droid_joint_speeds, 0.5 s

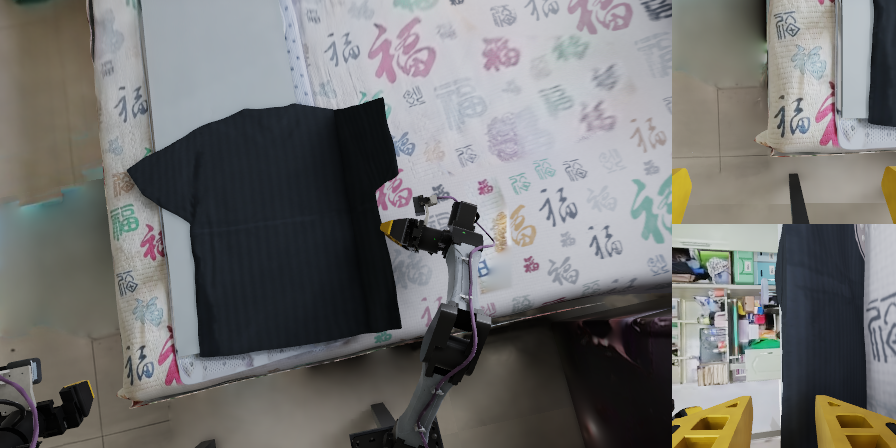R joints -28 142 106 -50 -79 1, 490 -357 104, 48 86 -20, -4 -20 -98, 28. L joints 13 78 97 -84 6 11, 276 322 326, 45 -1 -89, 0 -100 1, 93. Camera 285 -187 1200, 21 -5 -98, -20 -98 1

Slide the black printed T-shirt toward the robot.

[-0.10, 0.12, 0.24, -0.31, 0.41, -0.41, 0.70, 0.00, 0.00, 0.00, 0.00, 0.00, 0.00, 0.00]
